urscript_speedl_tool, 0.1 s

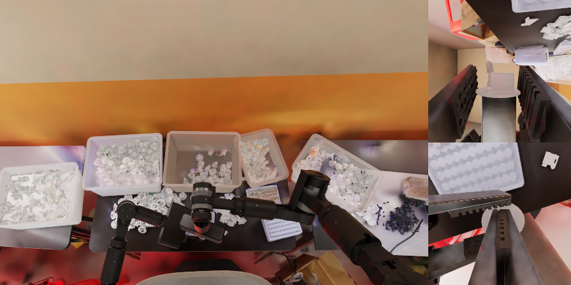R -29 1138 198, -1 100 1, 94 1 -34, 0. L -36 1155 200, 89 38 -24, 26 -1 96, 32. Camera 1242, 1 90 44, 100 -1 0

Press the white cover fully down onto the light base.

speedl(in_tool([-0.004, -0.003, -0.010, 0.00, 0.00, 0.00]), a=5) # right
rq_move(255) # right
speedl(in_tool([0.000, 0.000, 0.000, 0.00, 0.00, 0.00]), a=5) # left
rq_move(255) # left
